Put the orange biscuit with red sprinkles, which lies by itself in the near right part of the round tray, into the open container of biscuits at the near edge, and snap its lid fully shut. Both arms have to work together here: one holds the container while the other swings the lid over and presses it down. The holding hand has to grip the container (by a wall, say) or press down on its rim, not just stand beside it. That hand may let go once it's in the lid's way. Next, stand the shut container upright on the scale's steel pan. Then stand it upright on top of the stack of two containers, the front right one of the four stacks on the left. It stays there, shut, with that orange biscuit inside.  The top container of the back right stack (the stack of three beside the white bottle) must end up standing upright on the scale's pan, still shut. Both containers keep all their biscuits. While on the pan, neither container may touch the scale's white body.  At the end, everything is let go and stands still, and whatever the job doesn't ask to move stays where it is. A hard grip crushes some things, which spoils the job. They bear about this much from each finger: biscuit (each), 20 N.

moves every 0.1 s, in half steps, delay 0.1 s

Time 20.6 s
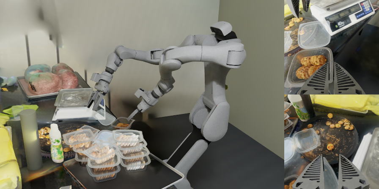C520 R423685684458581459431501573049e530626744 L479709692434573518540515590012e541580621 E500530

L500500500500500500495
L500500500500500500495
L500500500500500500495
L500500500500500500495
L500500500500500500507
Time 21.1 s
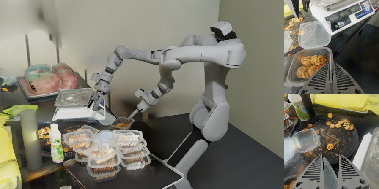C520 R423685684458581459431501573049e530626744 L479709692434573518540515590009e541580621 E500530

hold
hold
hold
hold
L499500489500510500500
L496500478500520500500
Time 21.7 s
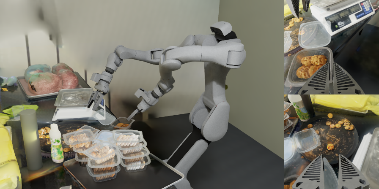C520 R423685684458581459431501573049e530626744 L479709692434573519542514590009e541580619 E500530

L493498465500526500500
L492498462499526502500e486482434
L494496463498526501500e488488432
Re502488513 L498500464499526498500
Re502486515 L501500469501526498500
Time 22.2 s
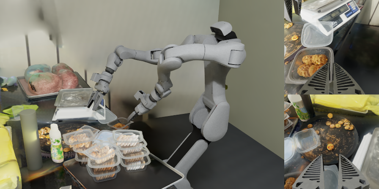C520 R423685683458581459431501572049e530626745 L479709687440572534562515577009e539576608 E500530

R494494507 L498498470500526500500
L501498475500526500500
L501496475498526501500
R502504499 L501498475498526501500e500490465
R502504499 L498498477498526499500e500492463
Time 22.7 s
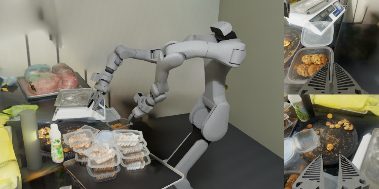C520 R423685684458581459431501573049e530625746 L481709683451573548579515559009e538572600 E500530

R489516488e496494499 L490498476500524500500
R477534479e490500485 L490498476500524500500
R463538471 L488496478499526502500
R460540464 L485496479499524502500
R477526471 L485496485499514502500
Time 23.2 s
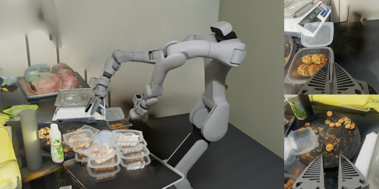C520 R418693680458582460432501573049e528625742 L482709679465573559592514538009e538571594 E500530

R480520476498500501500 L480498484499510502500
R479526477 L478498483499512502500
R482530476 L481498486500512500500
R483520479 L488498492500510500500
R486514484 L487498494500508500500
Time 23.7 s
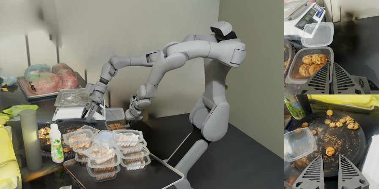C520 R413700675458581459432501573049e526627735 L479709676472573562595514527009e538572594 E500530

R490512485 L488498497502508501500
R491510487 L490498499502508501500
R493508490 L492498500502506501500
R493508490 L492498498499506502500
R494510490 L492498498
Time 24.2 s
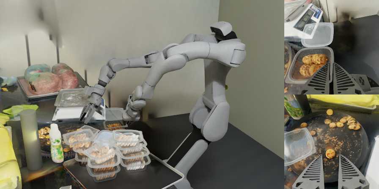C520 R411703673458581459432501573049e524628731 L477709675476573564597514520009e538574594 E500530

R494510490 L492498500502506501500e500510494
R495506495 L494498500e500510492
R497500495 L496498501
hold
hold
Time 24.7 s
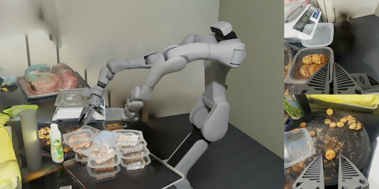C520 R410704672458581459432501573049e523628729 L476709675478573565597515517009e538576593 E500530

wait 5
R492518491
R483530485
R487524482
R486516484
R487518486
R489516487
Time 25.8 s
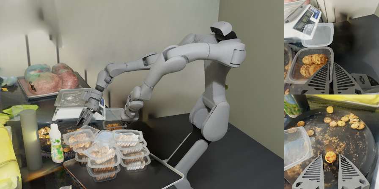C520 R407710669458581459432501573049e522628723 L476709675478573565597515517009e538576593 E500530

R491512487
R492510491
R493506494
R495506495
R497508497
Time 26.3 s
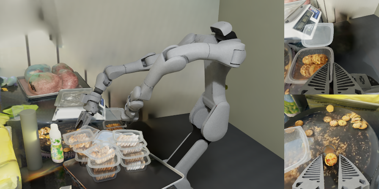C520 R406713667458581459432501573049e521628718 L476709675478573565597515517009e538576593 E500530

R499512498
R499510498
R501506498
R502506499
R504506501
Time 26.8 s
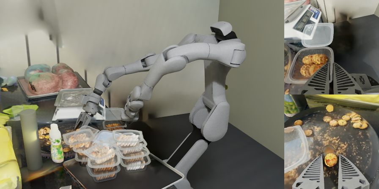C520 R405714667457581459432501573049e521628717 L476709675478573565597515517009e538576593 E500530

R504506501
R504506501
R504506501
R504506501
R506506502
R506506502
R504506501
R503506505
R503504503
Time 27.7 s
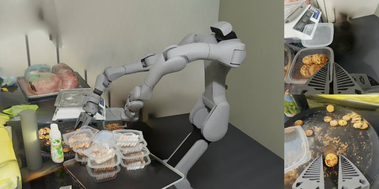C520 R405714666457580459431501573049e521628716 L476709675478573565597515517009e538576593 E500530

R503504503
R503504503500500500486
R503504503500500500486
R501504502500500500492
R501502502
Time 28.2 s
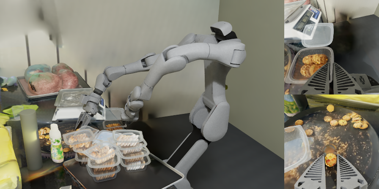C520 R405714667457581459431500573036e521628717 L476709675478573565597515517009e538576593 E500530

hold
hold
hold
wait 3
R509476507
R517454515
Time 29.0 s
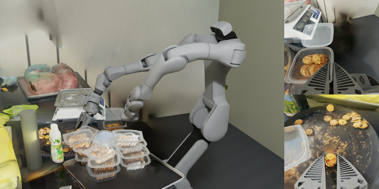C520 R406713667457581459431501573036e521628719 L476709675478573565597515517009e538576593 E500530

R521434527
R528430533
R527434530
R524442524
R542464514499492502500
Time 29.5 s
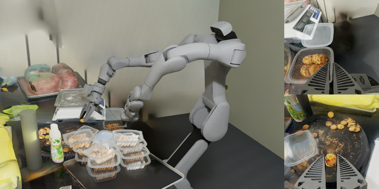C520 R412698672458580459431501573036e524627732 L476709675478573565597515517009e538576593 E500530

R562480507499484502500
R562496507500486500500
R559496504499486502500
R568500503499482502500
R570502501499482502500
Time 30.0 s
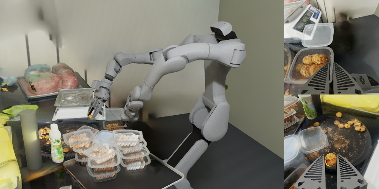C520 R426693673462580453423501564036e531626745 L476709675478573565597515517009e538576593 E500530

R568502503499484502500
R573502500498482501500
R570502501498484499500
R570502503500484500500
R570502501499482502500e541492539
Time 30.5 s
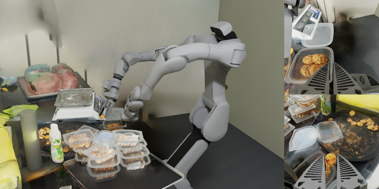C520 R444694673469579447415501553036e541624757 L476709675478573565597515517009e538576593 E500530

R568502501499482502500e540494534
R545512502500490500500
R529526502500494500500
R519526499499494502500
R519528499
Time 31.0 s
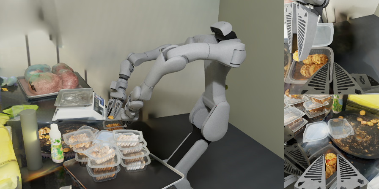C520 R455695673473578444410501544036e548623763 L476709675478573565597515517009e538576593 E500530

R515522500e513518498
R507522498e509522492
R508524494
R505520497
R499514498
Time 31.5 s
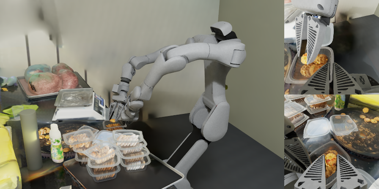C520 R458701674474578444410501543036e550626763 L476709675478573565597515517009e538576593 E500530

R499516498
R499514496
R499512496e503520488
R499508496e503518490
R503506497
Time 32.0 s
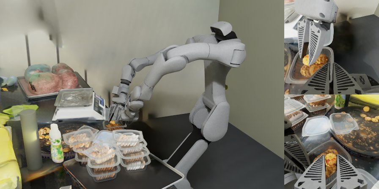C520 R458703673473578444410500543036e551628762 L476709675478573565597515517009e538576593 E500530

hold
hold
hold
hold
R498500499500498500513
R498500499500498500513
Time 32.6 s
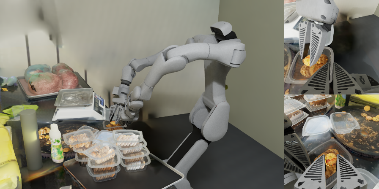C520 R458704673474578444410501543038e551629762 L476709675478573565597515517009e538576593 E500530

R497496497500498500509
R495496496
R496498499
hold
hold
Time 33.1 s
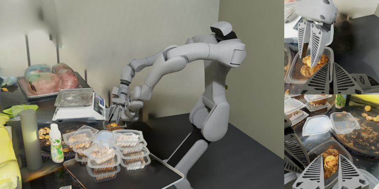C520 R458704673475579443409501542048e551628762 L476708675478573565597515517009e538576593 E500530

R502472501
R504444501
R507420512497502503500
R512416522495504503500
R528460549493506504500e562472545
R535494568488508507500e598494544
